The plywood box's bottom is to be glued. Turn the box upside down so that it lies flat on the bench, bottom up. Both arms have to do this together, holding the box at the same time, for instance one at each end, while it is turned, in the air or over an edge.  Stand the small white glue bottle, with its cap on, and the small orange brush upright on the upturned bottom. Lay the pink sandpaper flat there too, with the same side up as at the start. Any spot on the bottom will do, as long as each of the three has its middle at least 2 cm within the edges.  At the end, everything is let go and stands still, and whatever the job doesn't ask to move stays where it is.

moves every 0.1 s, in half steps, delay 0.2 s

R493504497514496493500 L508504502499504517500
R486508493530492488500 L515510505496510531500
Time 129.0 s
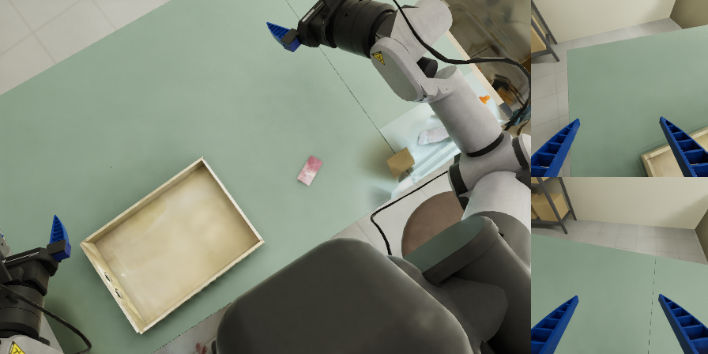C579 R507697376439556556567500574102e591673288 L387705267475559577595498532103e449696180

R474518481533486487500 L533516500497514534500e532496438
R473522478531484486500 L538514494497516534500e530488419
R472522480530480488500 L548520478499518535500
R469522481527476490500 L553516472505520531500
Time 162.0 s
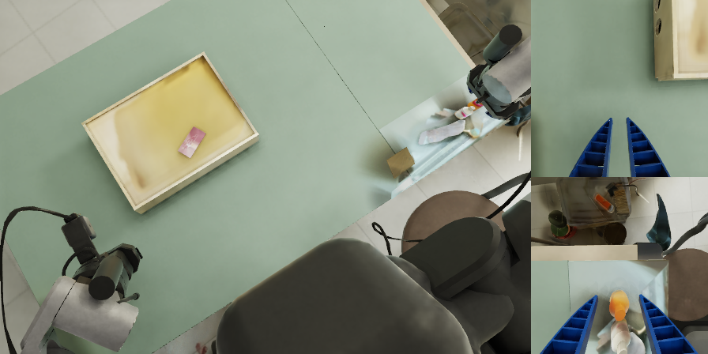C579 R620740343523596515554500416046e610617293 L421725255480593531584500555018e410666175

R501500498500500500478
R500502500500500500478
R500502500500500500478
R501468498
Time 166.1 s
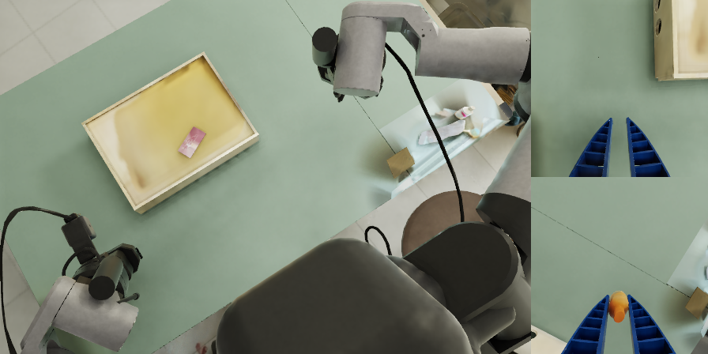C579 R539714342512596524590500456023e591629309 L421725255480593531584500555018e410666175

R423500499499484502490
R423500499500484500490
R423500499500486500490
R423500499500486500490
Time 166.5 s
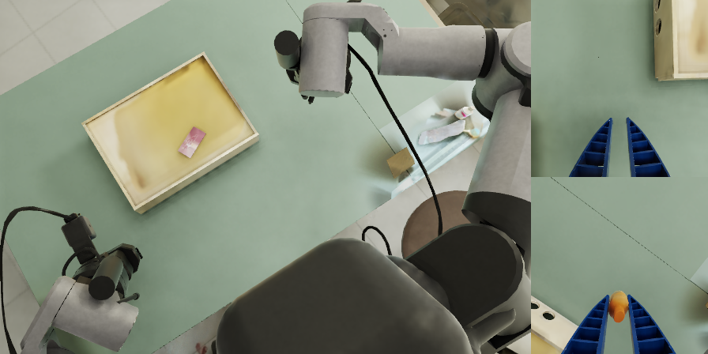C579 R522714342509596526594500467023e579634313 L421725255480593531584500555018e410666175

R423500499500484500490
R421500498500484500490
R424500497500484500490
R424500497500484500490
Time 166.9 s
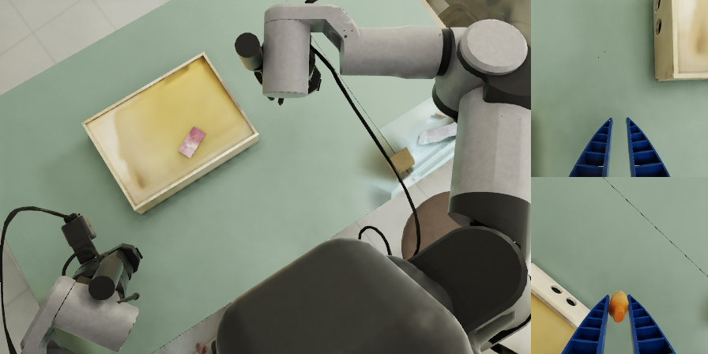C579 R507714342506596527597500477023e566637315 L421725255480593531584500555018e410666175

R425500500500486500490
R423500499500486500490
R423500499500484500490
R423500499500484500490
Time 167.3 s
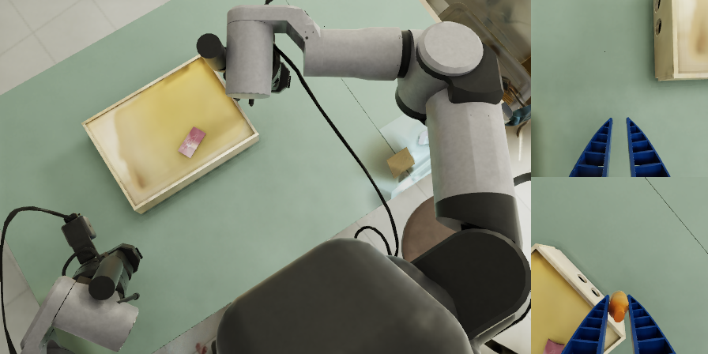C579 R492714342504596527599500488023e553639315 L421725255480593531584500555018e410666175

R423500499500486500490
R424502497499486502490
R424504497501486503490
R435518498502490501490
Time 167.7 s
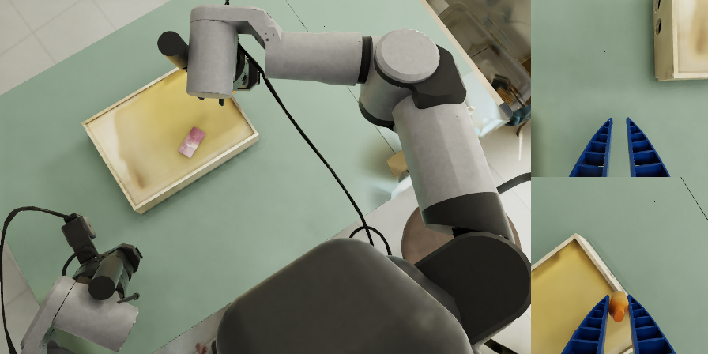C579 R479714342501596527600500497023e541639313 L421725255480593531584500555018e410666175

R442532497500494500490
R461540497
R474540499
R489528499
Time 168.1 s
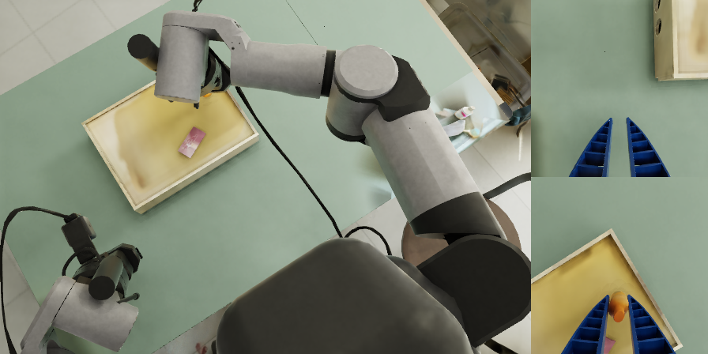C579 R465718342498596527600501505023e528641307 L421725255480593531584500555018e410666175

R497516496
R501508498501500498522
R501506498500500500522
R499504497500498500519
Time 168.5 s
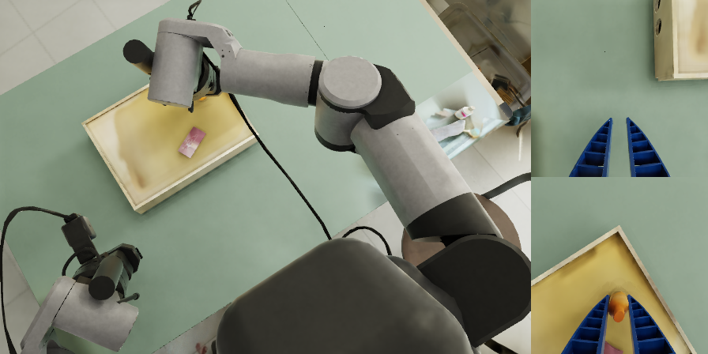C579 R462723342498596527600501504023e525642305 L421725255480593531584500555018e410666175

hold
hold
hold
hold
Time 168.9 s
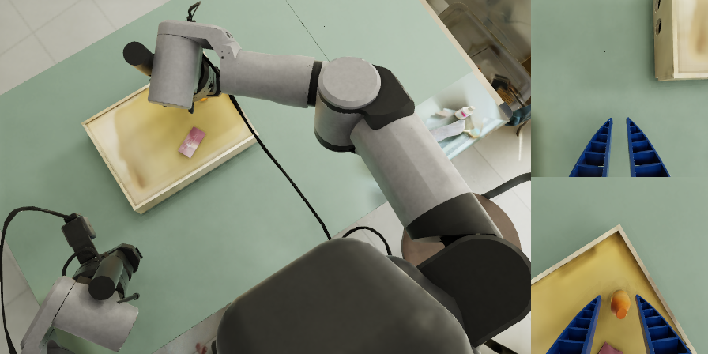C579 R462723342498596528600501505044e525642305 L421725255480593531584500555018e410666175

R500476500
R500448500
R496412503
R495394502
R495396502501502503508
R496408500501500503508
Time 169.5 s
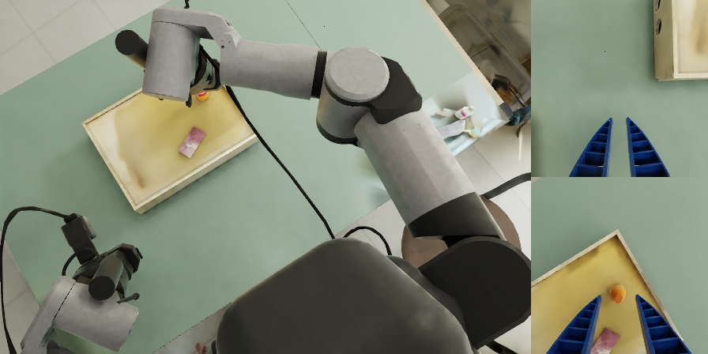C579 R463715342499596527600499505044e525639306 L421725255480593531584500555018e410666175

R497448501499500502505e497482501
R496480500e496498498
hold
R499502497
